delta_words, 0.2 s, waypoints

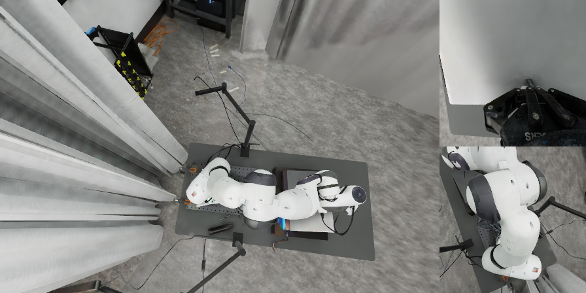R 583 1268 89, 0 100 0, 4 0 100, 0. Camera 2228, 0 95 31, 100 0 0

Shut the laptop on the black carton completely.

R down 10 tipaway 0 close 1
